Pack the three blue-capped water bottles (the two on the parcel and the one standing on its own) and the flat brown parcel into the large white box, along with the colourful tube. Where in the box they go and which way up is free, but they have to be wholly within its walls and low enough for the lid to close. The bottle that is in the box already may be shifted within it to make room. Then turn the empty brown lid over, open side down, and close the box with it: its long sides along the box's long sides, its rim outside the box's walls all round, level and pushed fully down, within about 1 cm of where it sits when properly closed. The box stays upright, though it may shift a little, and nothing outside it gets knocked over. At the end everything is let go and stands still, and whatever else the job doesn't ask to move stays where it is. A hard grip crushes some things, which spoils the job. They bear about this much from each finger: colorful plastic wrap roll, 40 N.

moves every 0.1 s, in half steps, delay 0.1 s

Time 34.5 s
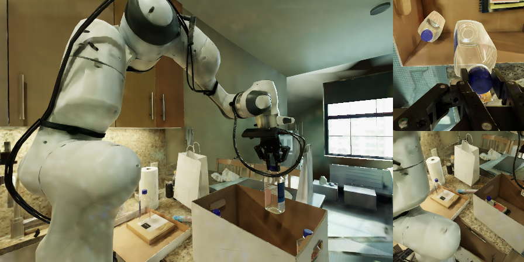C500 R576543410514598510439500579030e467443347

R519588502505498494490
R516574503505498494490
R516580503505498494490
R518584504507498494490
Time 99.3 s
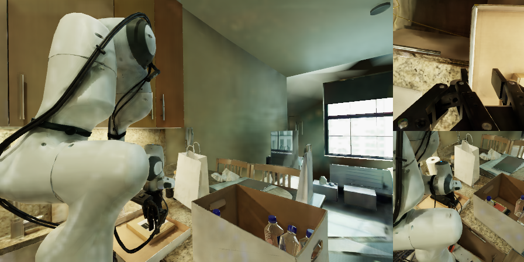C500 R453602412499600499420500560032e445441353

R499532517
R499532517
R499532517
R501532518
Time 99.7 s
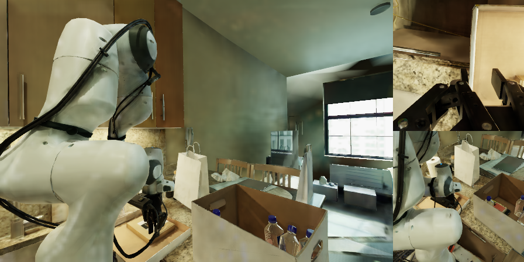C500 R452605411500600499421500561032e445443356

R502526519
R503522521
R503516521
R503514521
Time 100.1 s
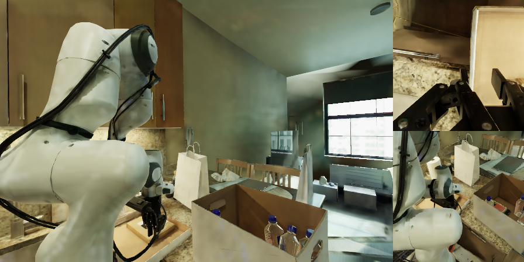C500 R452607411500600499421500561032e444444359

R504512520
R504512520
R503512517
R503510512
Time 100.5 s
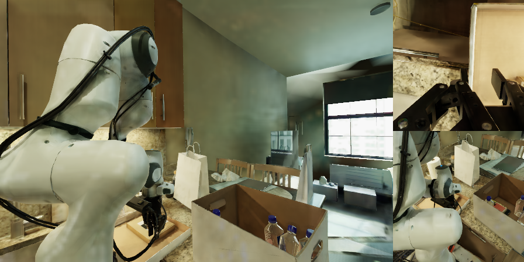C500 R452608413500600500421500562032e444444360

R502506505
hold
hold
R499496497
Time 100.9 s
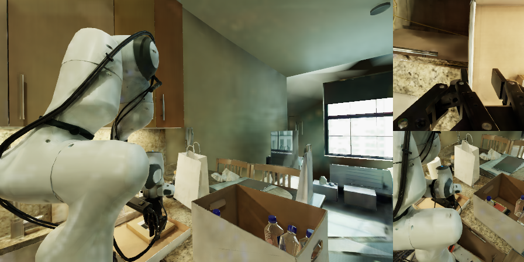C500 R453609414500600499422500562032e444446363

R498496499
R499496497
R499496497
R499496497
R499496497
R499496497
R499496497
R499518497
R499540497
R499568497
R503588495
R506592496
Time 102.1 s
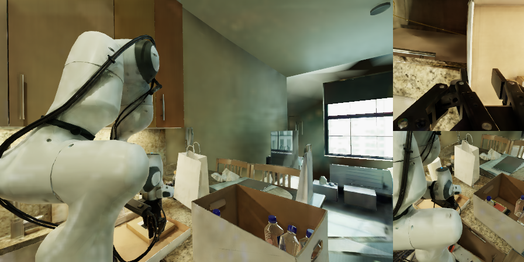C500 R452613413500600501422500562032e444449367

R507588503
R507578508
R505568509
R505558509
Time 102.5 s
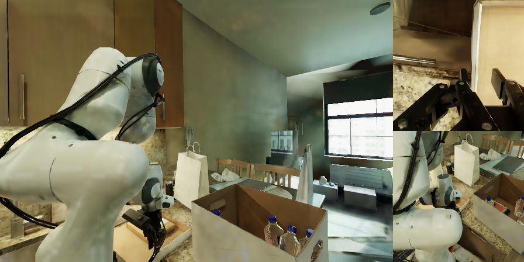C500 R452623412500600500422500562032e445455376

R503544508
R503538508
R504534506
R504534506
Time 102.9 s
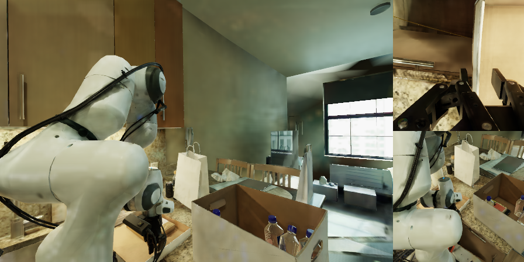C500 R452627413501600500422501562032e446459380

R505536504
R503538503
R503532503
R503526503
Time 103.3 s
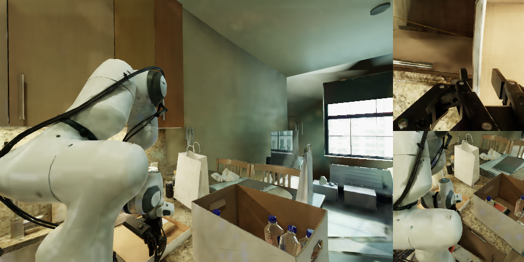C500 R452630413501600500422501562032e446462382

R503520503499500502468
R503516503501500503468
R504516502499500502471
R504514502500500500481
